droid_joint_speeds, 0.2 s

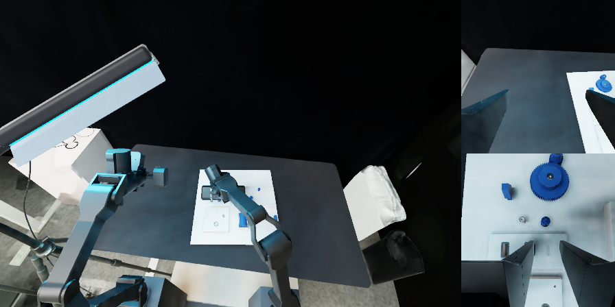R joints 35 116 88 -39 12 28, 405 -11 61, 43 4 -90, 8 -100 0, 29. L joints 1 69 75 -45 0 0, 352 253 287, 78 1 -63, 2 -100 0, 86. Camera -44 -67 861, 66 4 -75, 7 -100 1

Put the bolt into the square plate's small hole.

[-0.16, -0.10, -0.09, 0.03, -0.08, -0.20, 0.66, 0.00, 0.00, 0.00, 0.00, 0.00, 0.00, 0.00]
